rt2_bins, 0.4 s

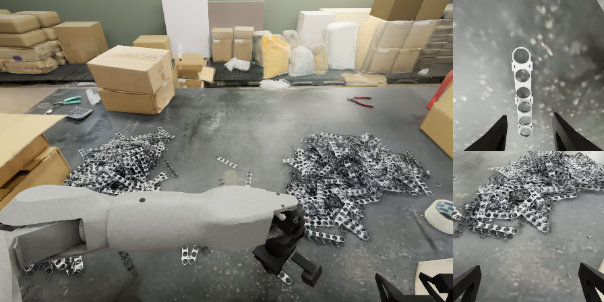R 344 -309 122, 93 -1 -37, -1 -100 2, 89. L 414 -55 41, -1 0 -100, -73 68 0, 41. Base. Camera 155 59 637, 77 1 -64, 0 -100 -1

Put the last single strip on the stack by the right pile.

0 128 128 128 128 128 128 3 132 127 124 127 125 131 136 128 128 128
